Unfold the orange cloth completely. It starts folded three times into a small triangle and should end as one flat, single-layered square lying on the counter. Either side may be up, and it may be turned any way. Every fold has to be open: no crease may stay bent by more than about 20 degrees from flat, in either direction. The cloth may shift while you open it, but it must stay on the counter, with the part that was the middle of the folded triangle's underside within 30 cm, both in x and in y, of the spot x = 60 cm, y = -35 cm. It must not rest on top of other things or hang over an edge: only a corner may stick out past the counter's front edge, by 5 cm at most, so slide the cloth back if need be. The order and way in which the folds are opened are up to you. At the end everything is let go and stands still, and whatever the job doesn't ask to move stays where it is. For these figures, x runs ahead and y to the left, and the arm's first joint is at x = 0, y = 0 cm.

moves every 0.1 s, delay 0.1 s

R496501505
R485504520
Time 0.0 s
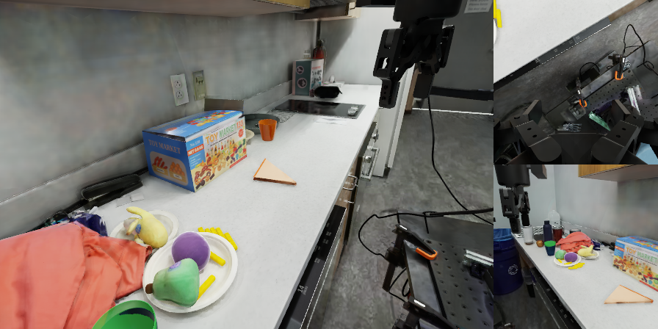C528 R561529348501600500587500550085

R469510542500501500500
R452518569
R437531595500503500500
R447528581
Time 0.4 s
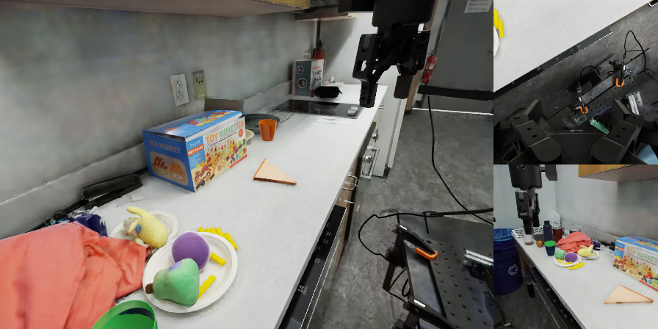C528 R553532359501600500587500549085

R442540598
R439554612500503500500
R452546592
R450561606
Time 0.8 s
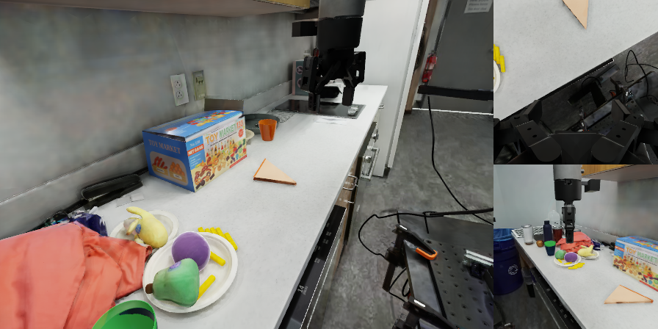C528 R538541383500600500588500547085

R453574613500503500500
R465562590
R467572595
R473575590500502500500
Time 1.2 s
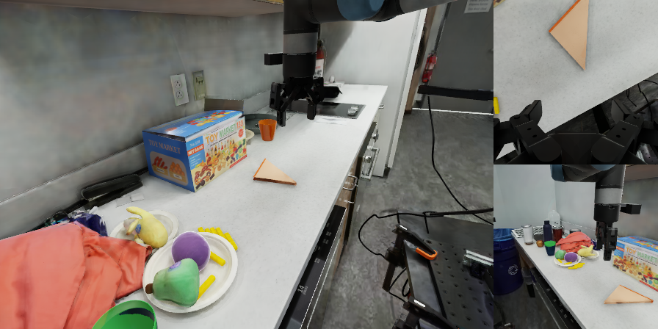C528 R528556407500600500589500546085

R478574584
R484563568
R490544547
R495528528
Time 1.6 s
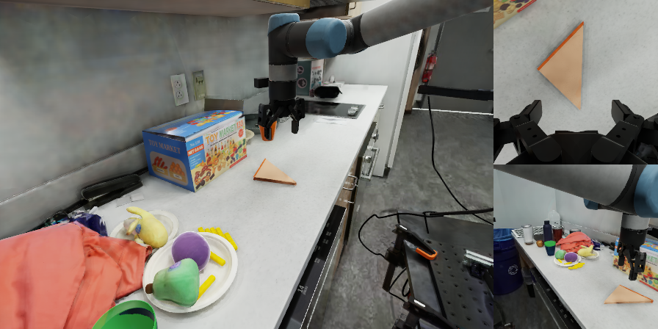C528 R523572426500600500589500545085

R498515515
R500508507
R500505503
R501503502
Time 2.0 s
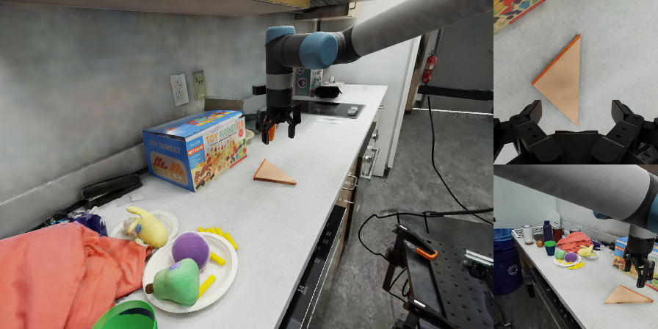C528 R522575429500600500589500545085

R501502501
hold
hold
hold
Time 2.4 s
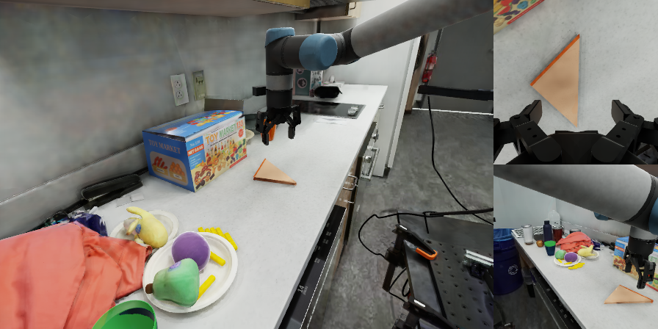C528 R522576430500600500590500545085

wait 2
R497503504500501500469
R494506508500501500469
R492509513500501500469
R490510516
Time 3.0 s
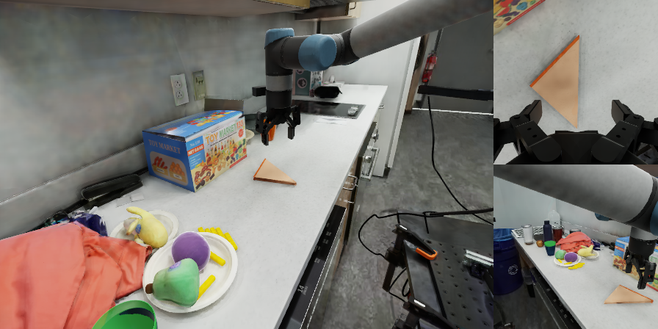C528 R521577431500600500590500544076

R489511517500501500478
R489512518500501500494
R489512519
R490510516
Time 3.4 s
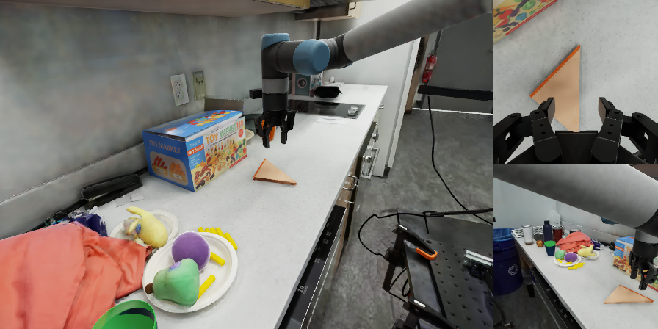C528 R519580435500600500590500544054

R491512515500500500484
R491513514500500500484
R491516514500500500484
R491517514
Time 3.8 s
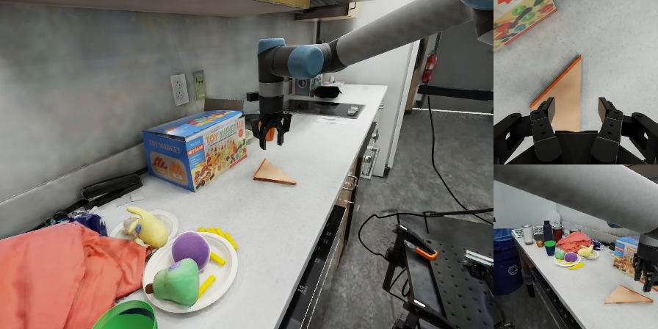C528 R517583438500600500590500543046

R492517514500500500492
R492516513
R493515512
R494512510
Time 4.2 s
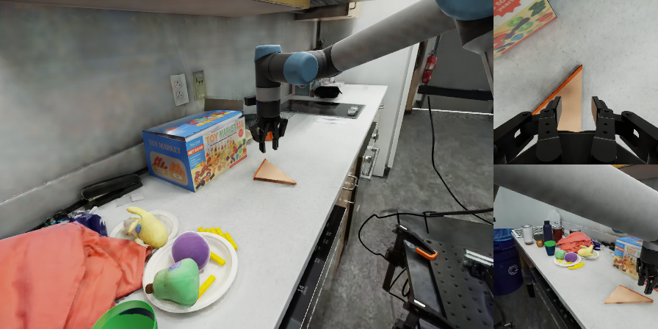C528 R515587441500600499590500543038

R495512508
R497512506
R497512504
R498512503
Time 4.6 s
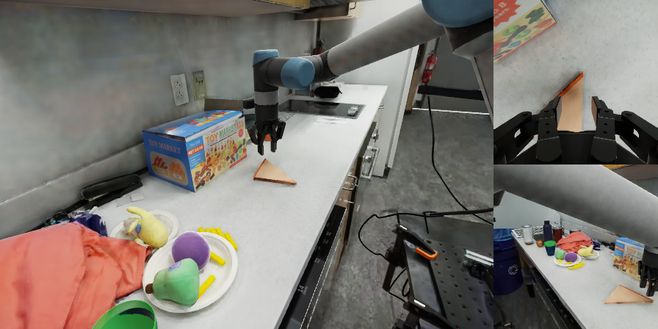C528 R514589443500600499590500543038

R498512503
R499511502500501500500
R499511501
R500510501
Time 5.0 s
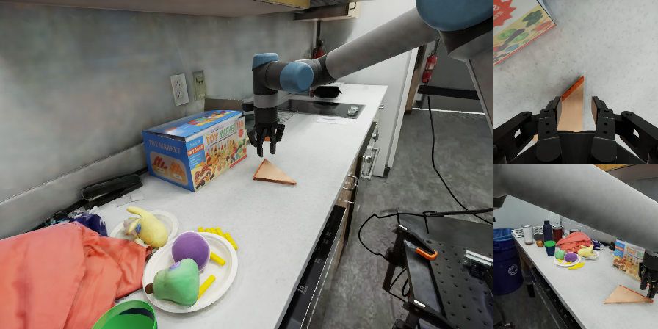C528 R513592444500600500590500543038

R500510501
R500509500
R500509500
R500508499
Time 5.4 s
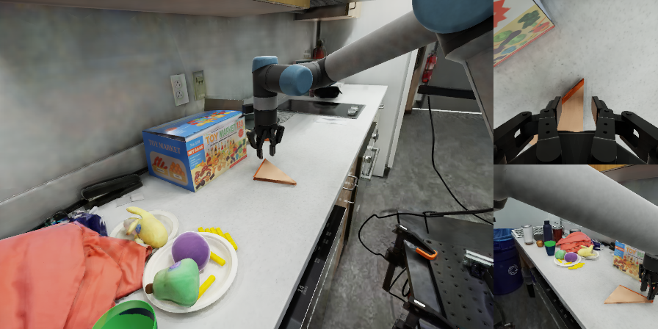C528 R513593445500600500590500543038

R500508499
R501507499
R501507499
R501507499
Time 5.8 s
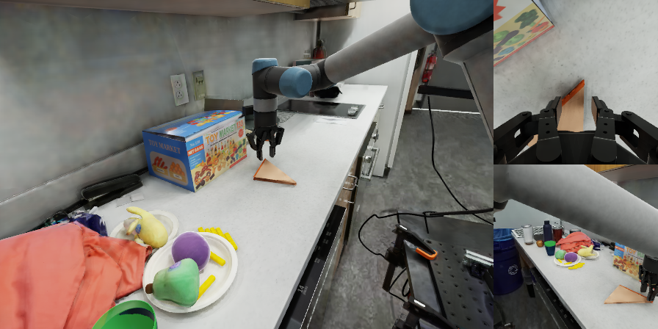C528 R513595445500600500590500543038

R501507499
R501507499
R501507499
R500506498
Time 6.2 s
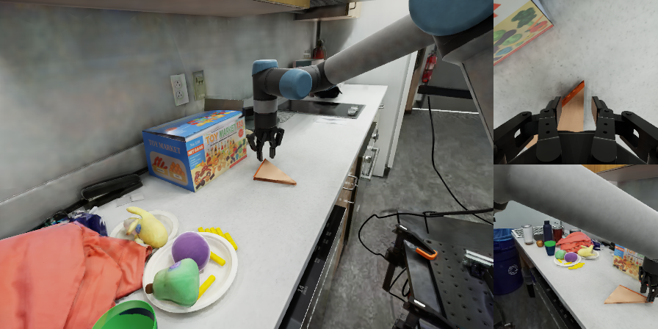C528 R513596445500600500590500543038

R500506498
R500506498
R500506498
R501505498
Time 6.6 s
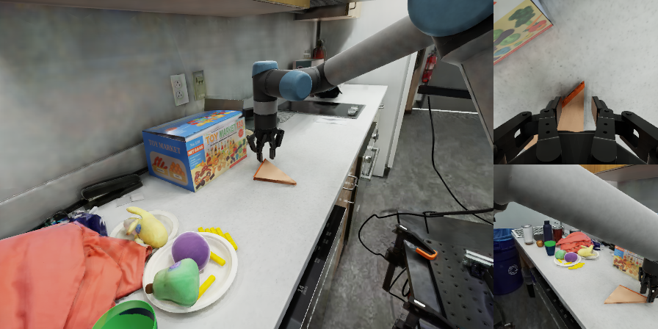C528 R513596445500600500590500543038

R501504498
R500504498
R500503498
R500503499
R500502499
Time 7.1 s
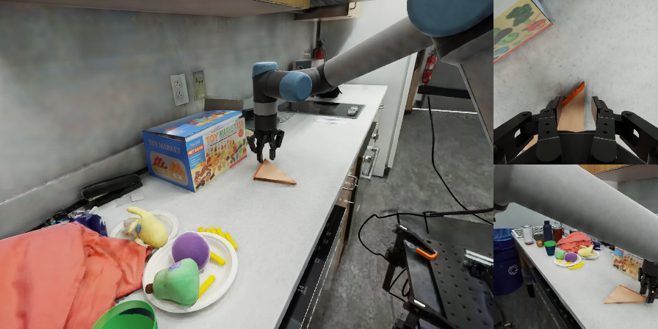C528 R513597445500600500590500543038

R500502499
hold
hold
hold
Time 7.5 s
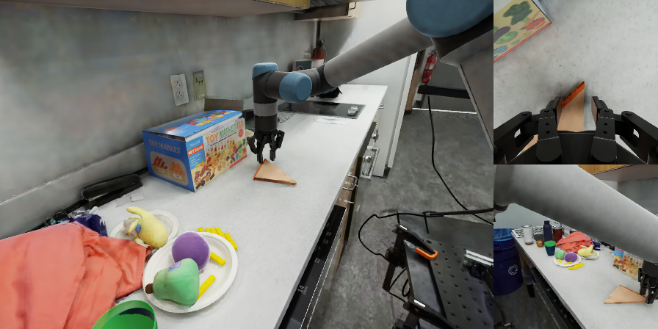C528 R513598444500600500590500543038

hold
R500500499500500500462
R500500500500500500462
R500500500500500500462
hold
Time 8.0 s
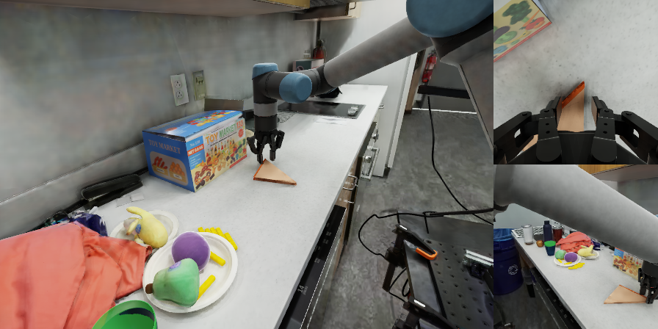C528 R513598444500600500590500543029

R499497499500500500470
R502496500500500500484
R502496500500500500492
R502496500500500500491
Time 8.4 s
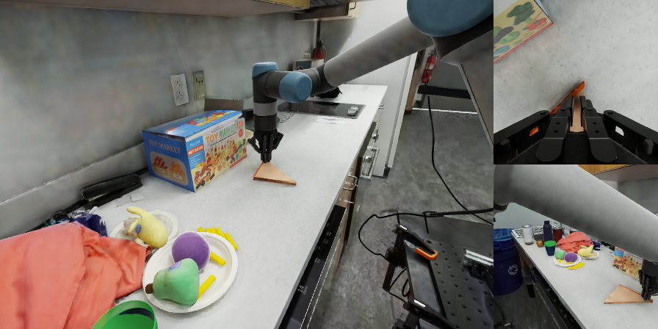C528 R513597444500600500590500543008

R502496500500500500491
R501496500
R501497501
R501497501
R501498501
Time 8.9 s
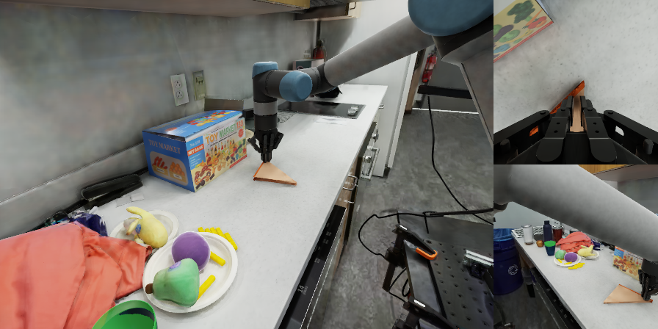C528 R513597444500600499590500543008

R501492501502500502491
R501487500504501504491
R502482499505501506491
R502479499506501507491
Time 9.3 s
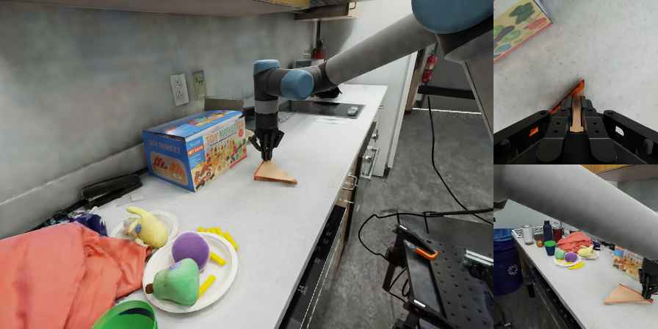C528 R514594444499600501591501543008

R502478499506501508491
R502477499507502508491
R501482499505501507491
R502482498505501507491
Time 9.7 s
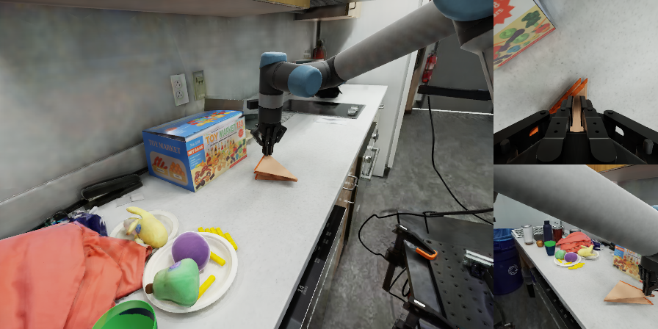C528 R514590444493600506591504542008

R502482498506501507491
R503480497506502507491
R503479497507502507491
R504478497507502507491
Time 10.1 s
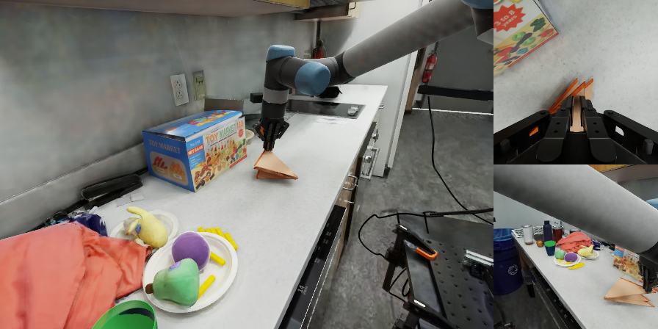C528 R515585443488599510591507541008

R504477497507502508491
R503481497505501506491
R503481497505501507491
R503481496505501507491
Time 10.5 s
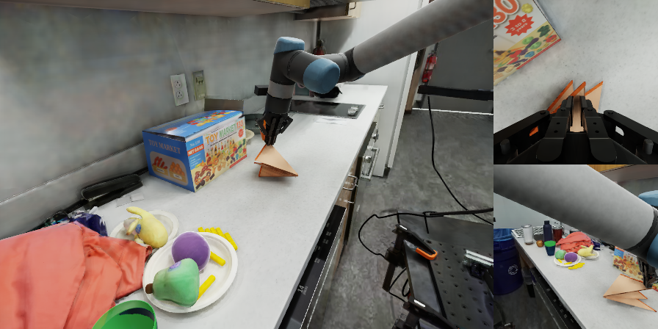C528 R516580442482597516591510540008

R504480496506502507491
R505479495507502507491
R505478495507502507491
R505478495507502507491
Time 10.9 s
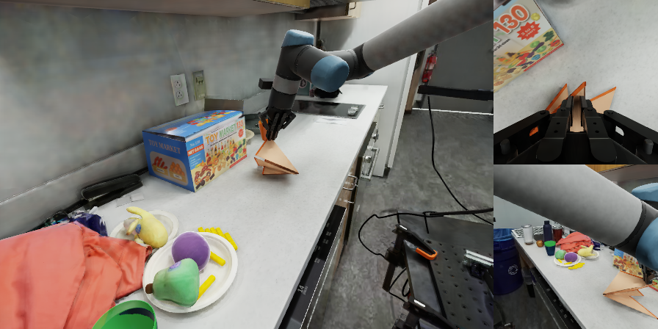C528 R518574441477595522591513540008

R504481496506502507491
R504481495506502507491
R505481495506502507491
R505480494506502507491
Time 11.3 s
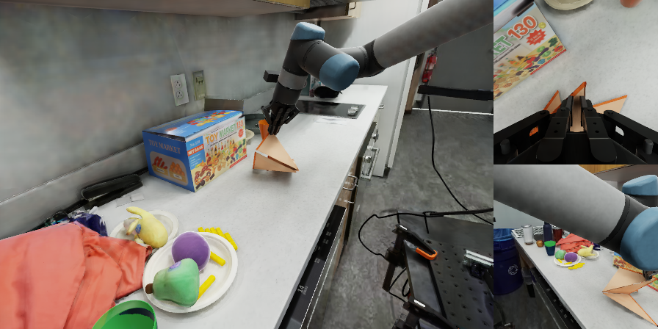C528 R519569440472592527591516539008

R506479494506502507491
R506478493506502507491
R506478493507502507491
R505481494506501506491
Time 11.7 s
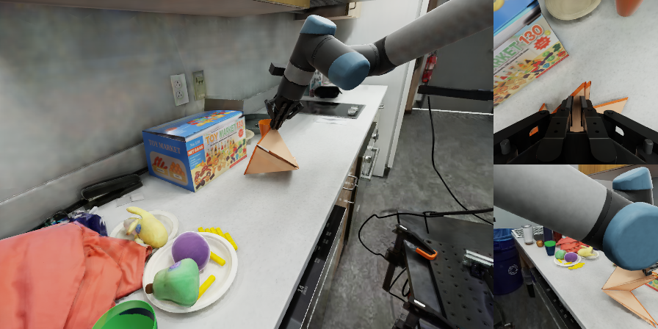C528 R520564438467589532590519539008

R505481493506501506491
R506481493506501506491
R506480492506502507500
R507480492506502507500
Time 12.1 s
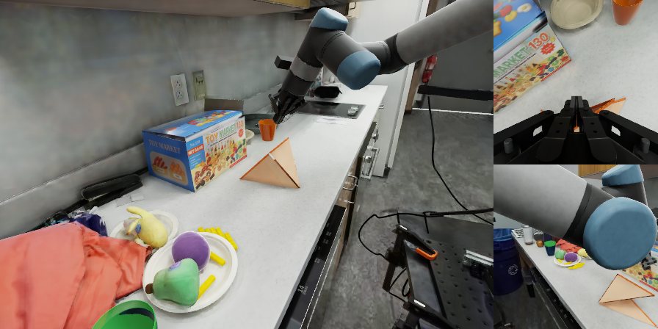C528 R522559437464586536590521539001

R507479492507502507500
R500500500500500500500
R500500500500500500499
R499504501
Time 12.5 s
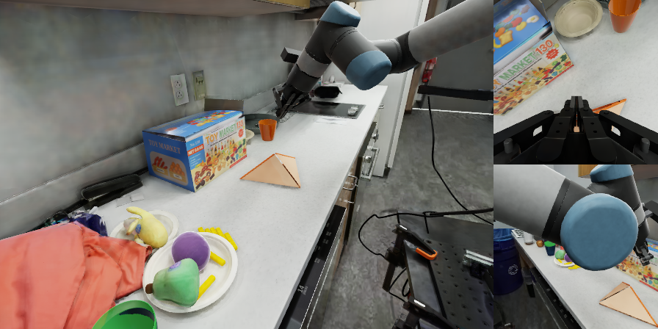C528 R523555435461583540589524539001

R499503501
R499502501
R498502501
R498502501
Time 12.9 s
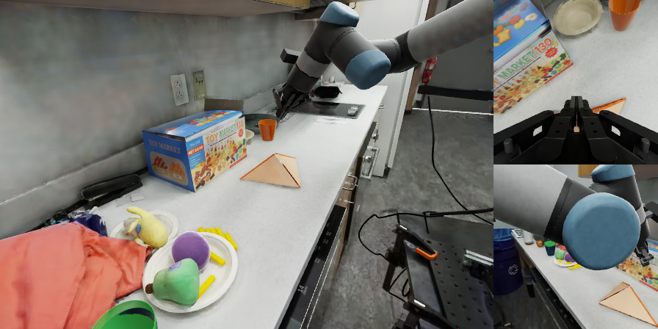C528 R523556435461583539589523539001

R499507498499499498520
R500511494498498496520
R500516490497497494520
R501518488496496492520
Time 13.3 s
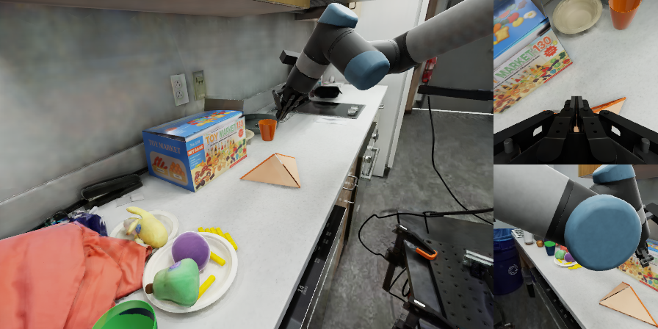C528 R523558435463584538589522539009

R501519487496496492512
R501520486495496491500
R501520486495496491500
R501521485495496491500
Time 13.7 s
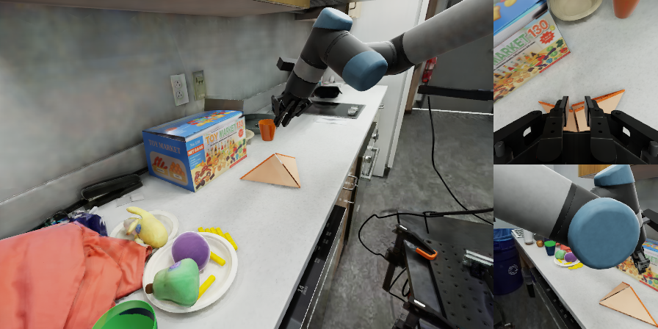C528 R524562432467588534590517541021

R501521485495495491500
R501520485496495492500
R502520485496495492500
R502519486496496492500
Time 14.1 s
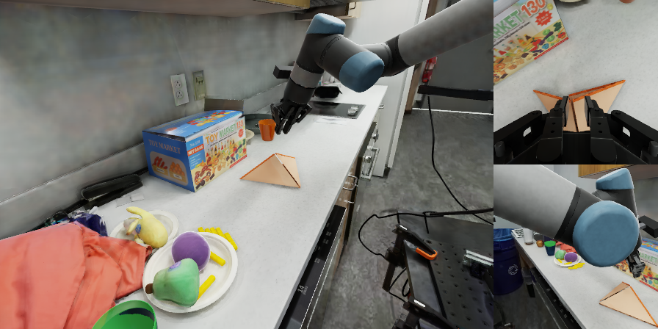C528 R524566429472591530589513543021

R502519486496496492500
R501518487496496492500
R501517488496497493500
R501515489497497494500
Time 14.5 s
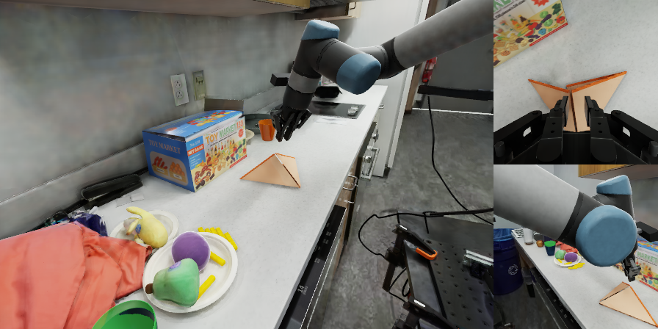C528 R525571426478594525588508546021

R500513491497497495500
R500511492498497495500
R500510492498498495500
R500509493498498496500
